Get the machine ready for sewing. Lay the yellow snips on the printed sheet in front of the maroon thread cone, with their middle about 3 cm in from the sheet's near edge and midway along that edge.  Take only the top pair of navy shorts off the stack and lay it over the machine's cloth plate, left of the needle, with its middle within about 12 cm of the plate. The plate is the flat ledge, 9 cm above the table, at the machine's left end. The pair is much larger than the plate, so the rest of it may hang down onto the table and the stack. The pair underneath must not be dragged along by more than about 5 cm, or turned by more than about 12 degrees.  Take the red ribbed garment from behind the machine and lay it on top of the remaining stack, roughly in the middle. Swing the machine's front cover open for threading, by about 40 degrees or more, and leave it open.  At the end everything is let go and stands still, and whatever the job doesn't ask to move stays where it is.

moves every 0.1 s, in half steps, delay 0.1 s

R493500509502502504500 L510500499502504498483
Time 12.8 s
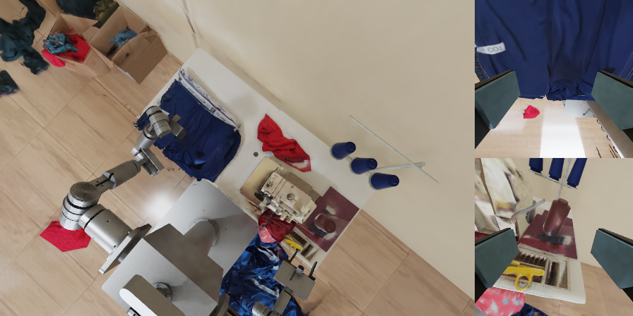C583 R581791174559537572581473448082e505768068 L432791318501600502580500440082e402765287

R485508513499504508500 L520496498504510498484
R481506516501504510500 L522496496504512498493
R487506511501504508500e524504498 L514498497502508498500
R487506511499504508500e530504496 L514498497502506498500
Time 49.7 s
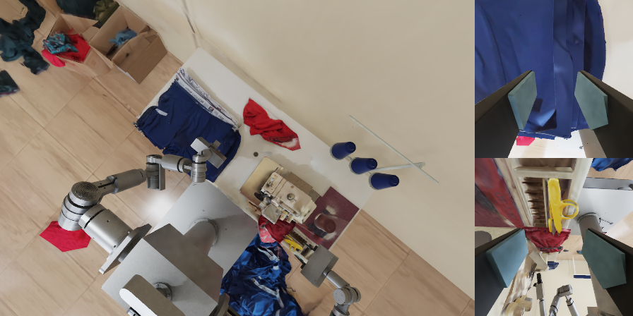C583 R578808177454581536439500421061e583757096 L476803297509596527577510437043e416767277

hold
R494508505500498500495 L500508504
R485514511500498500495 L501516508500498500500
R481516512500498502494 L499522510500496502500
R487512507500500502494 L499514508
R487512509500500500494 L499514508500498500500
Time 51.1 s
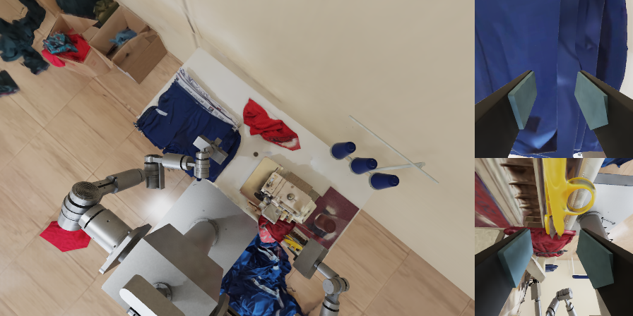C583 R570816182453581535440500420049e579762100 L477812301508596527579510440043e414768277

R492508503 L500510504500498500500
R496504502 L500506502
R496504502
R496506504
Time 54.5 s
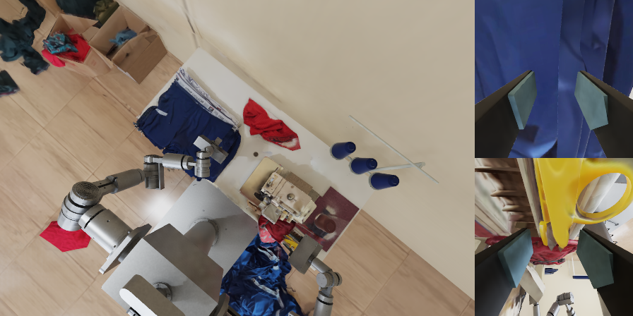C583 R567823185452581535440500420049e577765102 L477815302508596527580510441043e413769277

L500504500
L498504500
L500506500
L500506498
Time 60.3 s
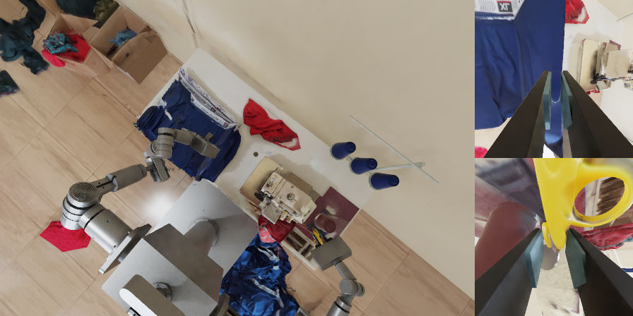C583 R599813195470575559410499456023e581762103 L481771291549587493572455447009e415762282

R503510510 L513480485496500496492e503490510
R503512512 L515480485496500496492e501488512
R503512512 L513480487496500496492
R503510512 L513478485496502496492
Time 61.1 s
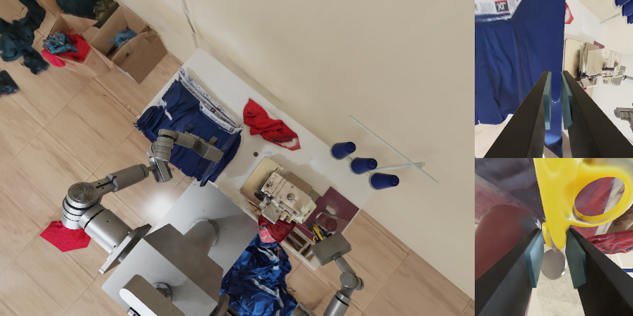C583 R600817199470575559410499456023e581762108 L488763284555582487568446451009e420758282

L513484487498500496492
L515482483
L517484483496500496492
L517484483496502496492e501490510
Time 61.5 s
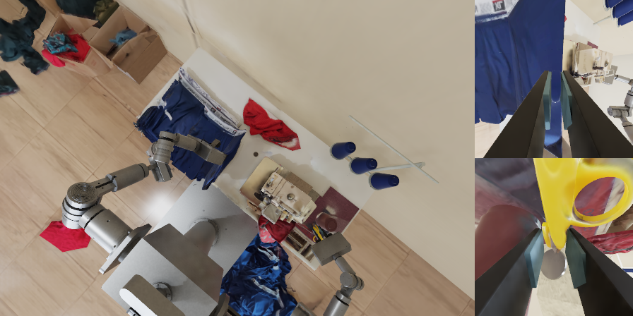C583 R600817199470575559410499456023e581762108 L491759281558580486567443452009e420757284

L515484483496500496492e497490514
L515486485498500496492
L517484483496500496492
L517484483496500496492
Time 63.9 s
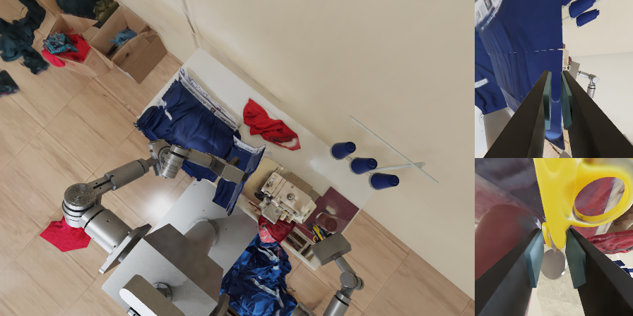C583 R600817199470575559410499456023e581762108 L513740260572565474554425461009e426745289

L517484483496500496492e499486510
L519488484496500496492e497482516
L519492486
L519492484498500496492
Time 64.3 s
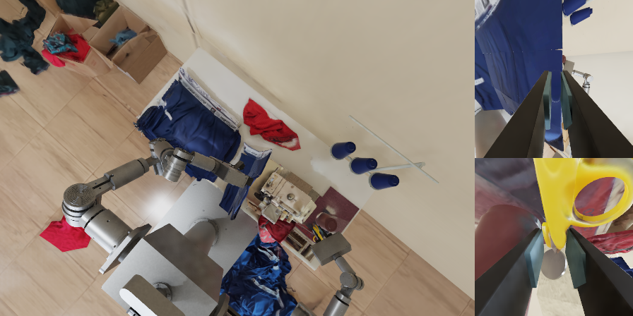C583 R600817199470575559410499456023e581762108 L517737256574561473551422463009e428743289

L522490482496500496492
L521492484496500496492e502488506
L521492484496500496492e499486510
L519494486498500496492
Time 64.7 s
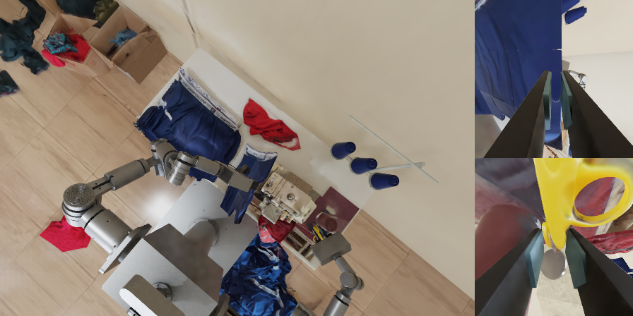C583 R600817199470575559410499456023e581762108 L522735252576558471548420465009e429742288

L519492484
L521494484498500498492
L521498484496500496492
L522498482e504492502
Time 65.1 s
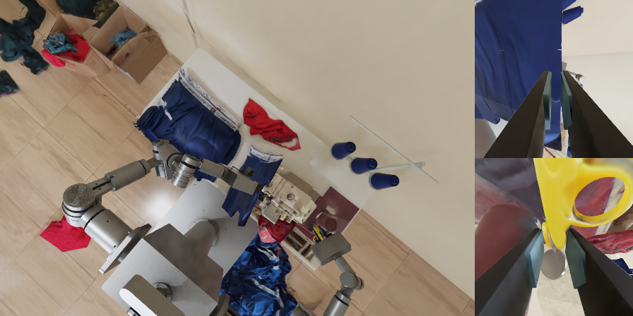C583 R600817199470575559410499456023e581762108 L527733249578555470546417467009e431741287

L523500484498500498492e506486504
L523498486
L523500484498500498492
L524498482496502496492
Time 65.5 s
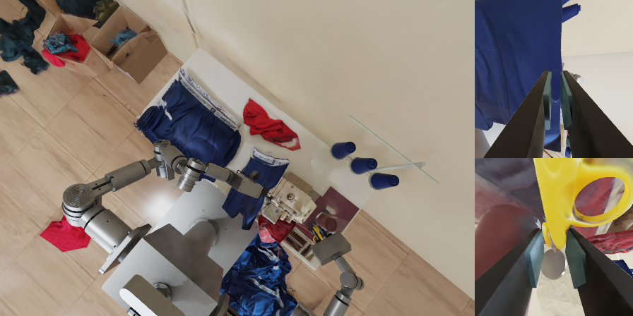C583 R600817199470575559410499456023e581762108 L532733245579553470545416468009e433740286

L521498484
L521500486498500498492
L523502486
L523504484498500498492e506494497
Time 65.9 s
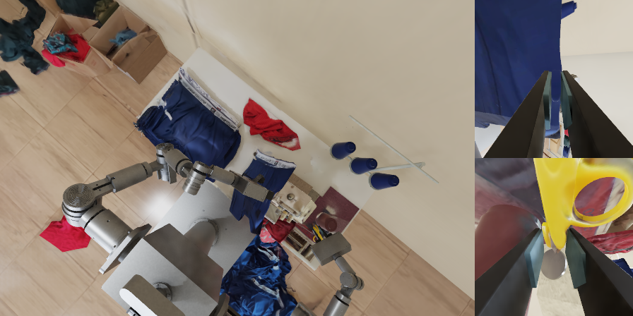C583 R600817199470575559410499456023e581762108 L537733242580552468543415470009e435739283

L523504484498500496492e504494498
L523504486
L523504486498500498492
L523502484
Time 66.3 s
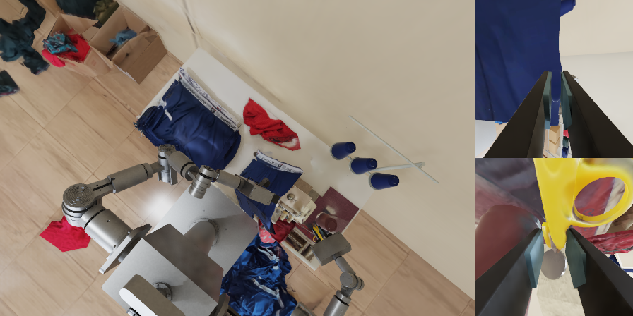C583 R600817199470575559410499456023e581762108 L541734239581550468542414471009e437739281

L521504486498500496492
L521506486
L521514488498500498492
L523514488
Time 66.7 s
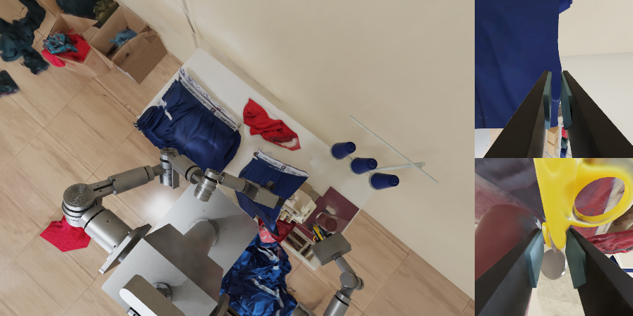C583 R600817199470575559410499456023e581762108 L546735236582547467539412472009e439740278

L523514490498502498492e504498494
L521512488e504498496
L521514490498500498492
L515508491
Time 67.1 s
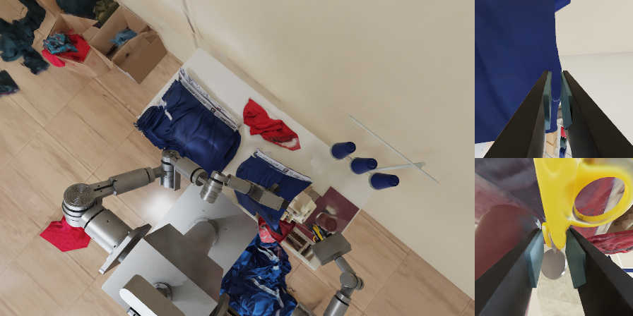C583 R600817199470575559410499456023e581762108 L551738234582545466538411473009e440740276

L513514493
L514520495
L516524495498500498492
L514522495
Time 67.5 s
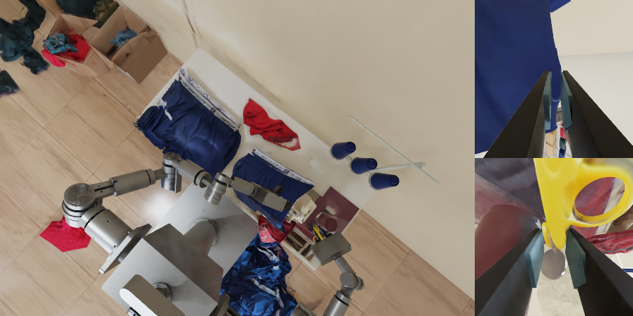C583 R600817199470575559410499456023e581762108 L554742233583544466537411474009e441742274

L512520495
L512518495
L508512497
L506512497
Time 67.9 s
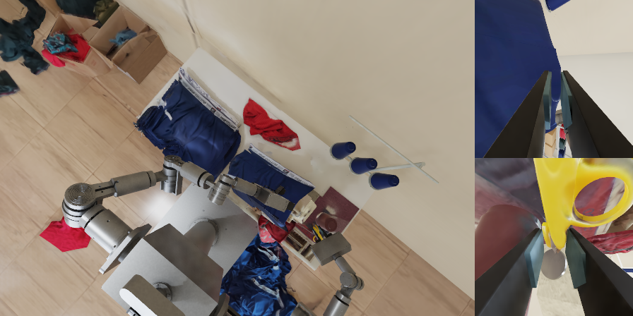C583 R600817199470575559410499456023e581762108 L557745232583544466536410475009e441743272

L506514497
L506514497
L504514498
L504512498
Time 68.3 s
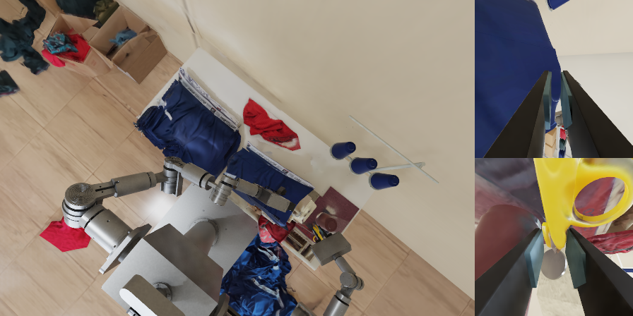C583 R600817199470575559410499456023e581762108 L558748231583544466536410475009e441744270

L504512498
L504508498
L502508498
L502508498
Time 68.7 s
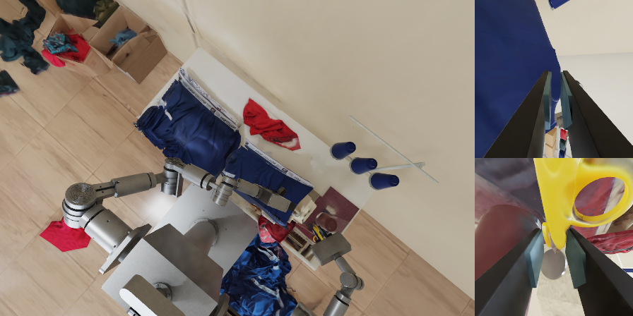C583 R600817199470575559410499456023e581762108 L559750231583544466536410475009e441745270

L502508498
L502508498
L502506498
L500506498
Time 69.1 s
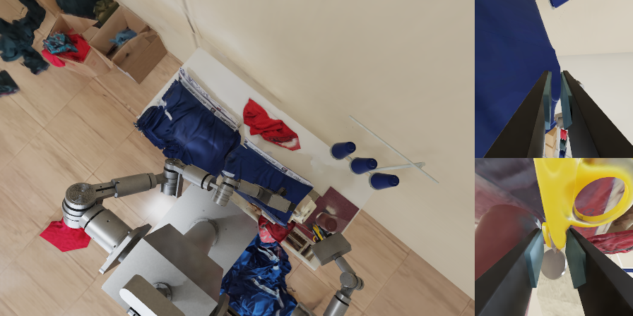C583 R600817199470575559410499456023e581762108 L559752231583544466536410475009e441745269

L500504498
L502504500
L502504500
L500506500
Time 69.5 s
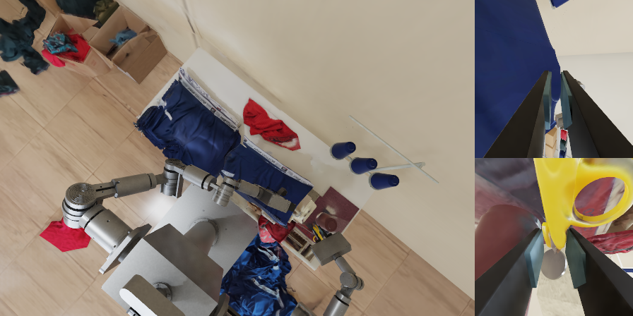C583 R600817199470575559410499456023e581762108 L559753231583544466536410475009e441746269

L500506498
L500504498
L502504500
L502504500
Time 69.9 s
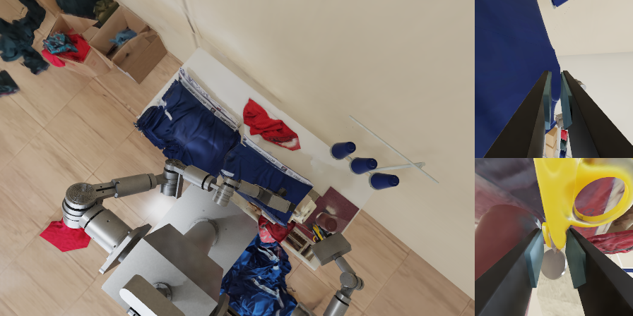C583 R600817199470575559410499456023e581762108 L560754230583544466536410475009e441746269

L500506498
L500506498
hold
hold
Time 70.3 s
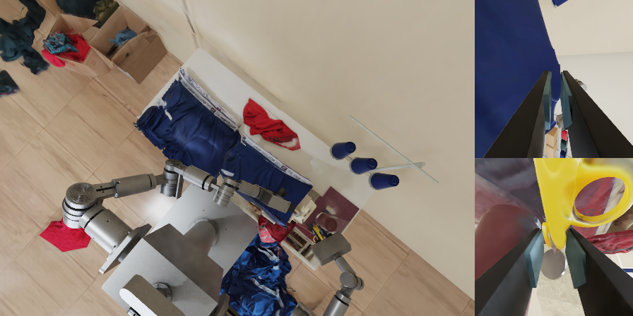C583 R600817199470575559410499456023e581762108 L560755230583544466536410474009e441746268

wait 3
R498502500
R498504500
R500504500
hold
R500504502
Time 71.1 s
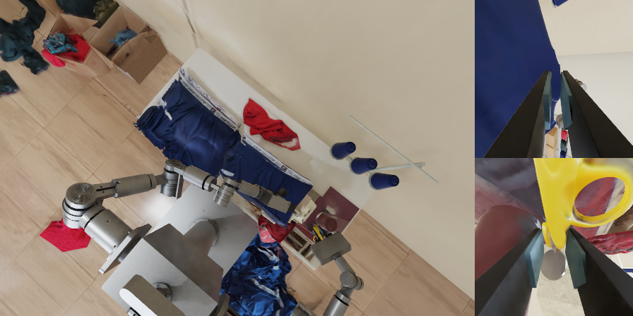C583 R600818199470575559410499456023e581763108 L560755230583544466536410474009e441746268

R500506502
R500504500
R500504500
R498506500
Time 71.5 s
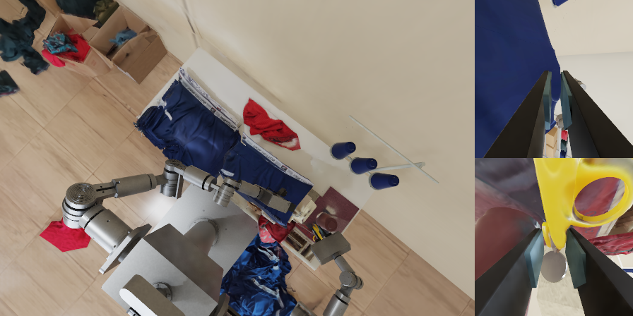C583 R600819199470575559410499456023e580763109 L560755230583544466536410474009e441746268

R498506500
R500504500
R500500500
hold
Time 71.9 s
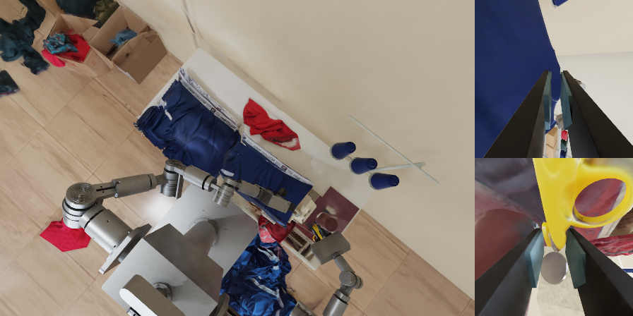C583 R600819199471575559410500456023e580763109 L560755230583544466536410474009e441746268

hold
hold
R500502500500500500514 L500496500
R500502500500500500510 L500492500
L500486500
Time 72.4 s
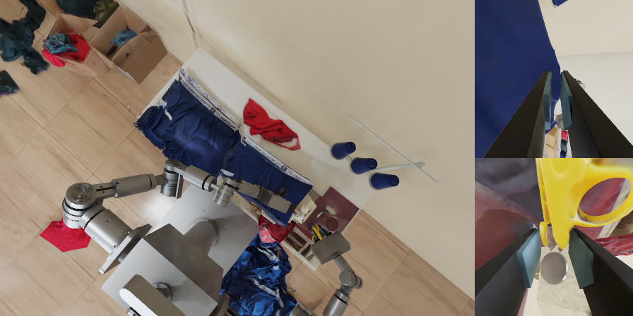C583 R600819199471575559410500456033e580763109 L560755230583543466536410474009e441746268

L500480500
R505490492 L500478500
R509480485 L500478500
R509478483 L500482500
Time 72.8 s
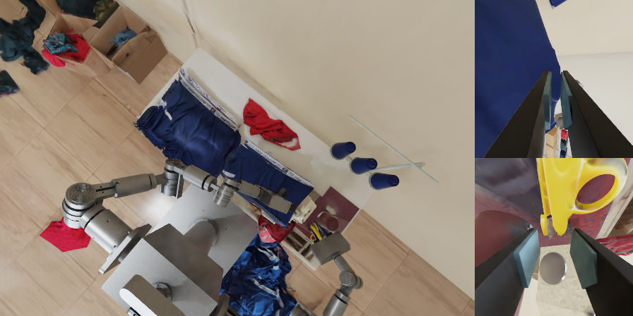C583 R600818198470575559411499455034e581763108 L560751230583544466536411474009e442744269

R507478483 L500488500
R507478483 L500490500
R508480481 L500490500
R505486486 L500492502
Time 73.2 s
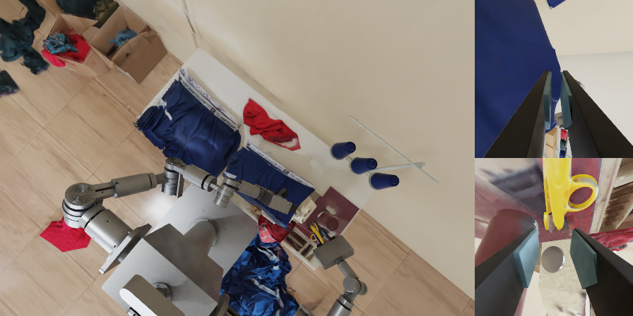C583 R602813194470575559411500455034e582761105 L560748230583544466536410474009e442743269

R503486486502500500500
R499482482
R498480480504500502500
R498480480
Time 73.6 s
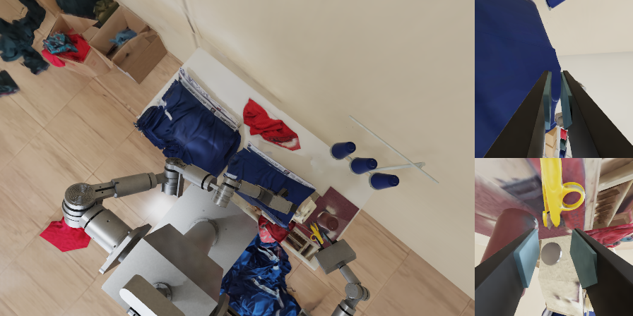C583 R602810191469574560410499455034e582760101 L560748230583544466536410474009e443742270

R498480480504500500500
R498480480
R499484482502500502500
R497484482504500502500
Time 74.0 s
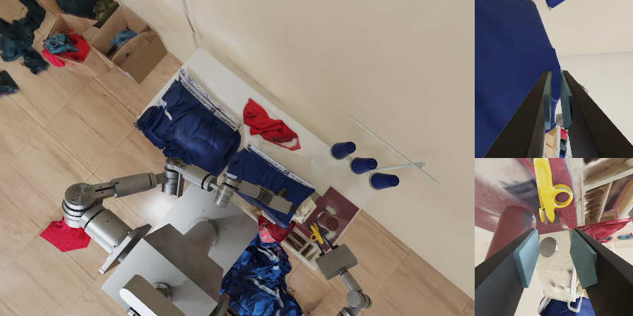C583 R601805187469572562411500455034e581759096 L560748230583543466536410474009e443742270

R496482480
R496482480504500502500
R496482480
R496482480504500502500
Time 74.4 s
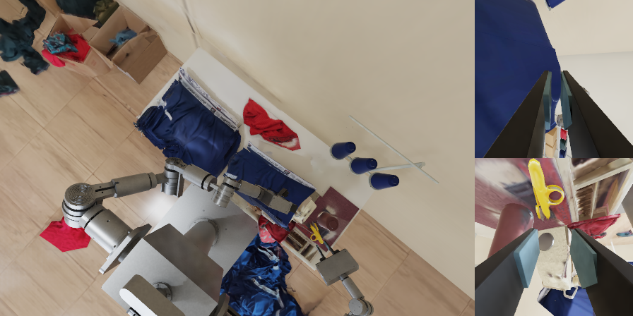C583 R600802183468570564411500455034e581758092 L560748230583543466536410474009e443742270

R497482482
R497484482502500502500
R497488488
R499490488502500500500
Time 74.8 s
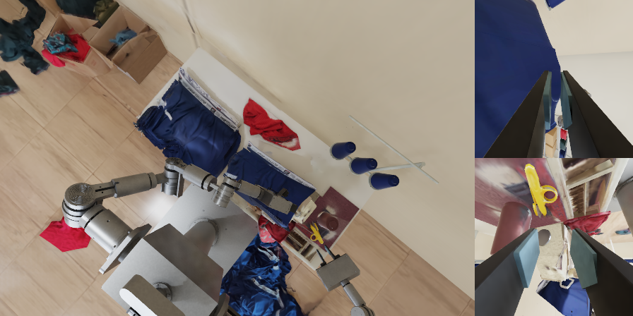C583 R599798180467568565411499455034e580757088 L560748230583543466536410474009e443742270

R497490488
R497490488502500500500
R499490488504500502500
R499490490
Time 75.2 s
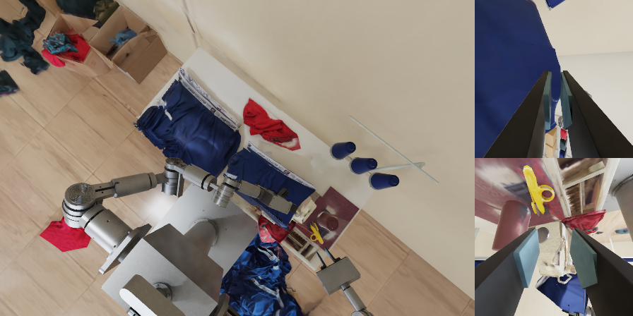C583 R598796177466567566411500455034e579756085 L560748230583543466536410474009e443742270

R499492492
R499492492
R499494492502502500500
R499494492
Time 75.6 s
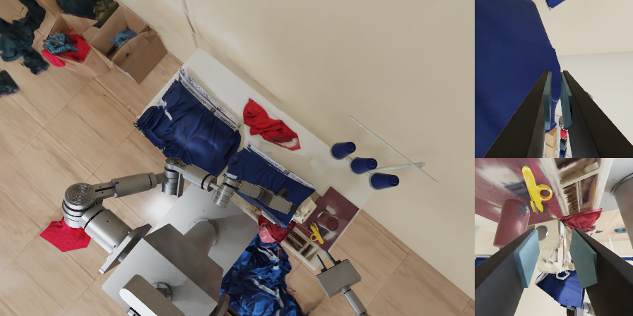C583 R598794176466566567411500455034e579755084 L560748230583543466536410474009e443742270

R498496494
R500494494
R498494494502500502500
R498496496
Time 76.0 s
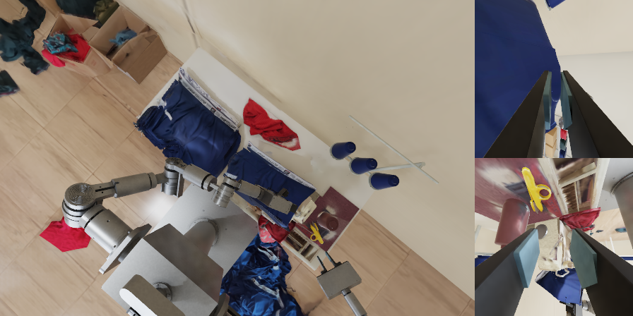C583 R598793174466565568411500455034e578755082 L560748230583543466536410474009e443742270

R500498496
R500498496
R500496496
R498496498
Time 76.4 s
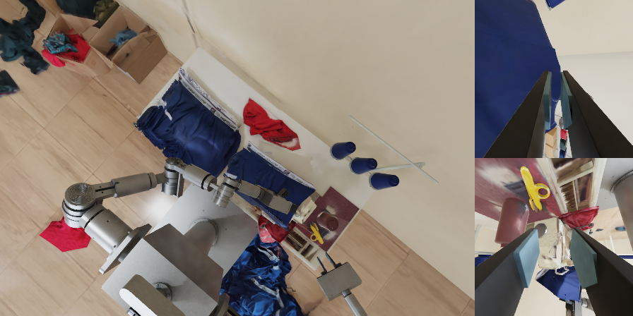C583 R598792174466565568410499455034e578755081 L560748230583543466536410474009e443742270

R498498498
R500498496
R500496496
R500496496
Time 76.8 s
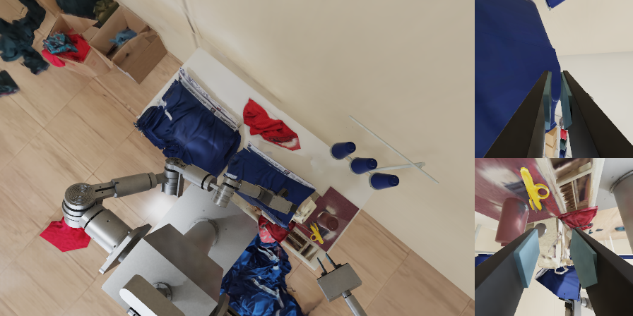C583 R597792173466565568411500455034e578754080 L560748230583543466536410474009e443742270

R500498496502500500500
R498498496
R498498498
hold
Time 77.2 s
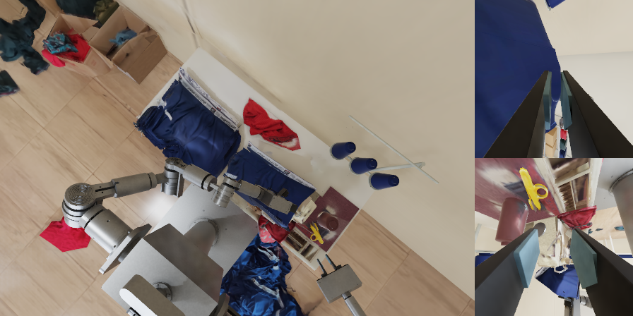C583 R597791172465564568411499455034e578754080 L560748230583543466536410474009e443742270

hold
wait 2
L500500500500500498522
L500500500500500498522
L500502500500500500513
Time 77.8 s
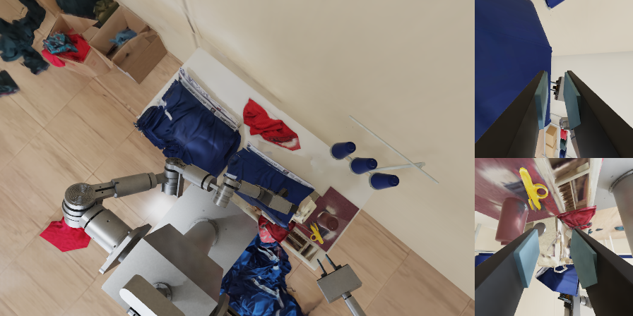C583 R597791172465564568411499455034e578754080 L560747230583543466536410474023e443742270

hold
hold
hold
hold
